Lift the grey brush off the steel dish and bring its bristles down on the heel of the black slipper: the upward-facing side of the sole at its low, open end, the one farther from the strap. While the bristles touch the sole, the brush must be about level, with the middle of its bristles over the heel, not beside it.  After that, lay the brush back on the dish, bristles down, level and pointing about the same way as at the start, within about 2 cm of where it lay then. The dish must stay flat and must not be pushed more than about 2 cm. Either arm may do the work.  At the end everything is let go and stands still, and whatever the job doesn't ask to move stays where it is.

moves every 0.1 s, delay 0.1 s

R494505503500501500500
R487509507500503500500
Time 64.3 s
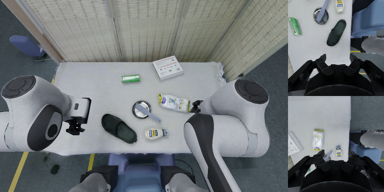C567 R557646278499600499494499400085e553560161 L432648282503600497498497400085e428559166

R473520515500507500500
R459530522500511500500
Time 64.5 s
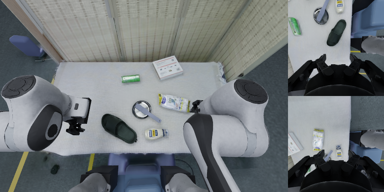C567 R556646279499600500492500400085e553560162 L432648282503600497498497400085e428559166

R445542528499516500500
R438550532499521500500
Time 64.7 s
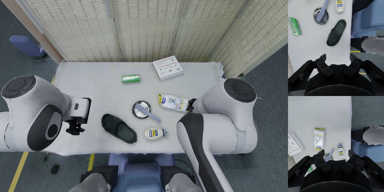C567 R551649282499600501488501401085e553559165 L432648282503600497498497400085e428559166

R435555534498524500500
R435557535498526500500
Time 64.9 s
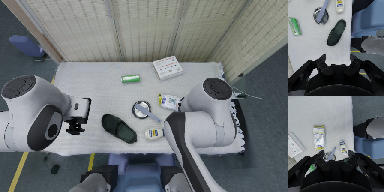C567 R540657287500600502475502403085e551555174 L432648282503600497498497400085e428559166

R438559535498527501500
R439561536498526501500
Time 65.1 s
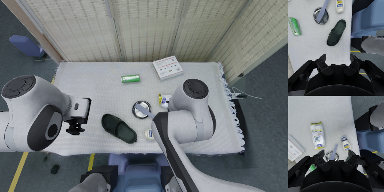C567 R531664292501600502463502407085e549553183 L432648282503600497498497400085e428559166

R448563532498523502500
R456565529497520502500
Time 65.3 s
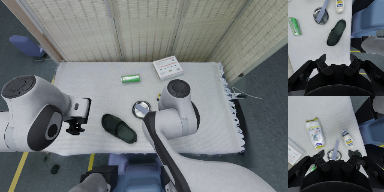C567 R522672296500600502452502412085e548552194 L432648282503600497498497400085e428559166

R471561523497514501500
R482557518498509500500
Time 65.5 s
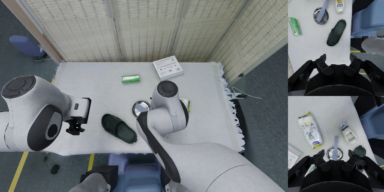C567 R517681298500600501445501416085e547552204 L432648282503600497498497400085e428559166

R490545513499505500500
R494535509499503500500
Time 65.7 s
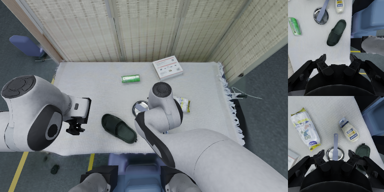C567 R516688300500600500443500418085e547553212 L432648282503600497498497400085e428559166

R496522507
R497512506
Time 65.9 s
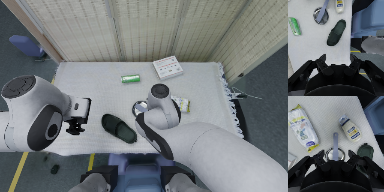C567 R515692300500600500442499418085e547554217 L432648282503600497498497400085e428559166

R498506506
R499504505
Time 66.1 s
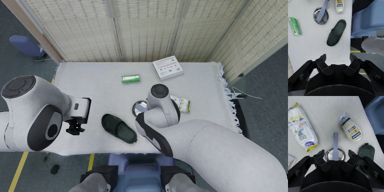C567 R515693301499600499442499419085e547555218 L432648282503600497498497400085e428559166

R499504504
R499504502
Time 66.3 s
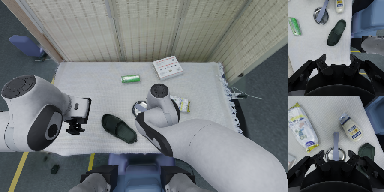C567 R515693301500600500442500419085e547555218 L432648282503600497498497400085e428559166

R499504501
R499503501
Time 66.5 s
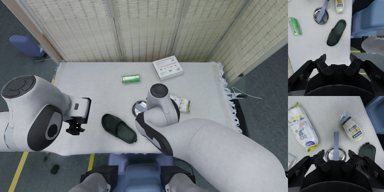C567 R515693301500600500441500419085e547555219 L432648282503600497498497400085e428559166

hold
hold
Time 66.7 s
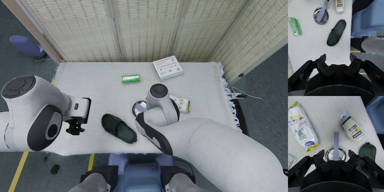C567 R515694302500600500441500419085e547555220 L432648282503600497498497400085e428559166

hold
hold
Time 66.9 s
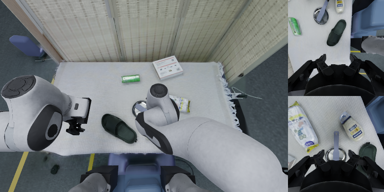C567 R514694302500600500441500419085e547555220 L432648282503600497498497400085e428559166

hold
R500507499500500500493
R500514500500500500493
R500527500500500500488
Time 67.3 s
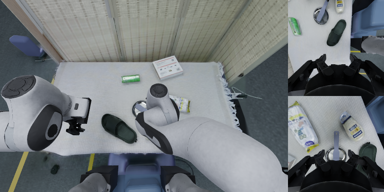C567 R514695302500600500441500419078e547555221 L432648282503600497498497400085e428559166

R501537500500500500493
R501539499499501500488
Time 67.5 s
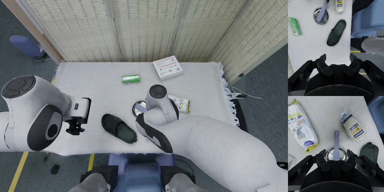C567 R514698302500600501442501419071e547557224 L432648282503600497498497400085e428559166

R502538499499501500493
R503531500499501500489
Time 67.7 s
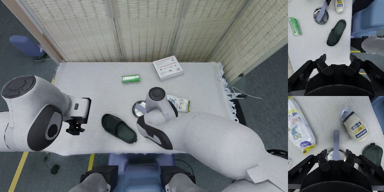C567 R514703302500600500442500419066e547558228 L432648282503600497498497400085e428559166

R502524501500500500493
R501517502500500500488
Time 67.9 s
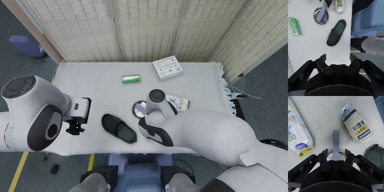C567 R514707302500600500441500419060e548560232 L432648282503600497498497400085e428559166

R500513502500500500493
R500508502500500500495
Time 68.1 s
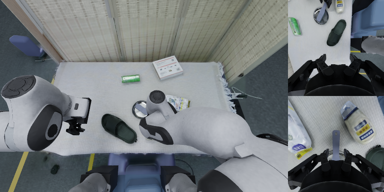C567 R514710302499600500441499419050e548561235 L432648282503600497498497400085e428559166

R500504502
R501502502
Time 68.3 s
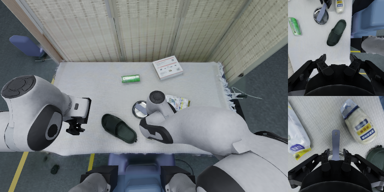C567 R514711302499600500441499419050e548562236 L432648282503600497498497400085e428559166

R501501502
R502501502
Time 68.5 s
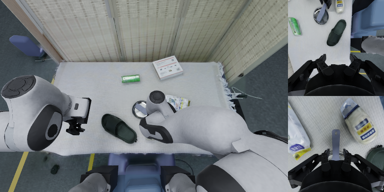C567 R514711302499600500441499419050e548562236 L432648282503600497498497400085e428559166

R502501501
hold
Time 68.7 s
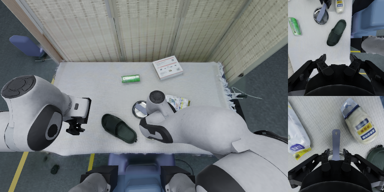C567 R514711302499600500441499419050e548562236 L432648282503600497498497400085e428559166

hold
hold
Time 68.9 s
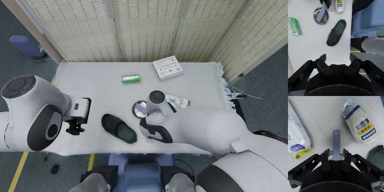C567 R515711302500600500441500419050e547562236 L432648282503600497498497400085e428559166

hold
hold
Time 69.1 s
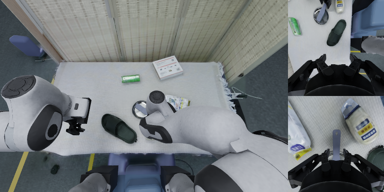C567 R515711302500600500441500419050e547562236 L432648282503600497498497400085e428559166

hold
R500500500500500500460
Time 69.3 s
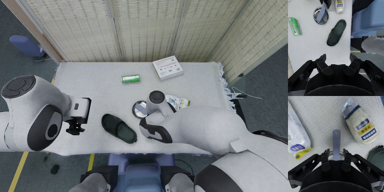C567 R515711302500600500441500419050e547562236 L432648282503600497498497400085e428559166

R500500500500500500460
R500500500500500500460
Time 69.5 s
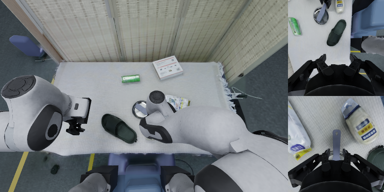C567 R515711302500600500441500419037e547562236 L432648282503600497498497400085e428559166

R500500500500500500463
R500500500500500500473
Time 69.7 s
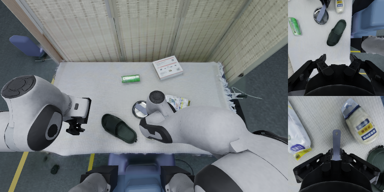C567 R515711302500600500441500419026e547562236 L432648282503600497498497400085e428559166

R500500500500500500476
R500500500500500500476
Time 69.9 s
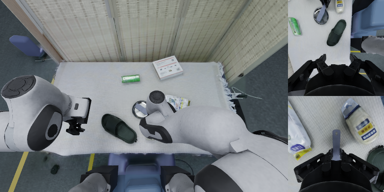C567 R515711302500600500441500419024e547562236 L432648282503600497498497400085e428559166

R500500500500500500476
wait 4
R500491500
R500481500
R498460495
R496441489500499499490
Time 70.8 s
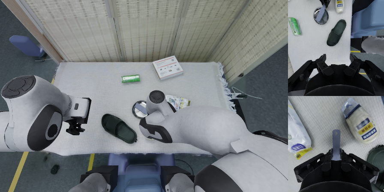C567 R514710303499600501441500419024e547561235 L432648282503600497498497400085e428559166

R489431469499497499490
R484429451499495499490
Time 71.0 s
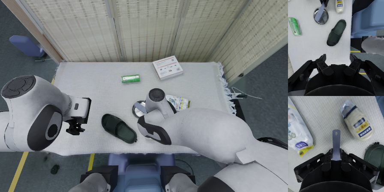C567 R512702303499600500441500420024e547558227 L432648282503600497498497400085e428559166

R478446429499494498490
R475463413500493498490
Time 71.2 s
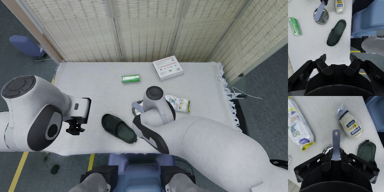C567 R508695299498600500442499419024e546555220 L432648282503600497498497400085e428559166

R475480408500493498490
R478490410500494498490
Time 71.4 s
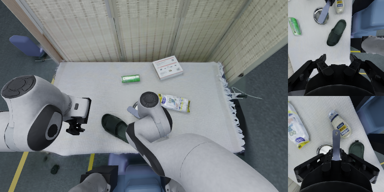C567 R502690288498600500444499417024e545553208 L432648282503600497498497400085e428559166

R485496423500496498490
R490498435
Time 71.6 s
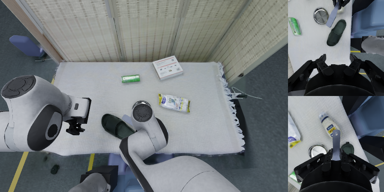C567 R495689273498600500448499414024e544552197 L432648282503600497498497400085e428559166

R497501453
R501504466
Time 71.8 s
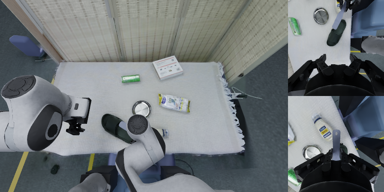C567 R493689267499600500449499414024e545552193 L432648282503600497498497400085e428559166

R505503479
R506502487
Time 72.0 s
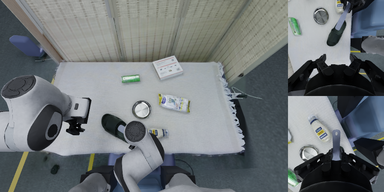C567 R492690262500600500450500414024e545553190 L432648282503600497498497400085e428559166

R506500492
R506500493
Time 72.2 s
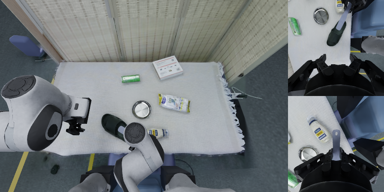C567 R492690262500600500449500414024e545553190 L432648282503600497498497400085e428559166

R506499493
R506499493
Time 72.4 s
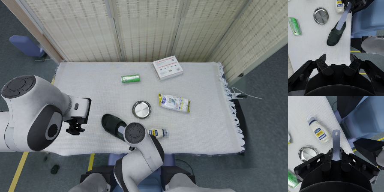C567 R492690262499600499449499414024e545553190 L432648282503600497498497400085e428559166

R506499494
R505499496
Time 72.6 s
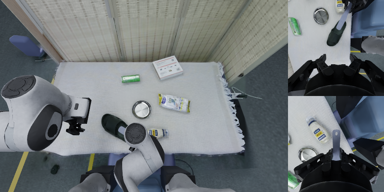C567 R493690261499600500448499415024e545553188 L432648282503600497498497400085e428559166

R504499498
R502499500
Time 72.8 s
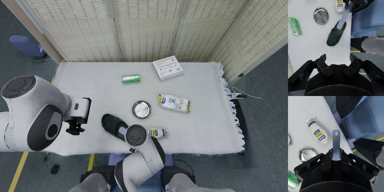C567 R493690260500600500448500415024e546553187 L432648282503600497498497400085e428559166

hold
hold
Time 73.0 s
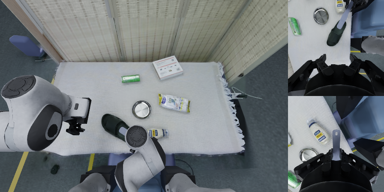C567 R494690260500600501448501415024e546553186 L432648282503600497498497400085e428559166

hold
hold
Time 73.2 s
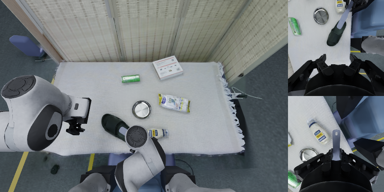C567 R494690260500600501448501415024e546553186 L432648282503600497498497400085e428559166

R498511500
R497521500
R496532499
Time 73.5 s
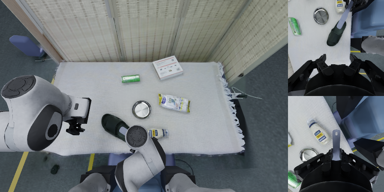C567 R494691260500600500448500415024e545553187 L432648282503600497498497400085e428559166

R496541500
R497542500
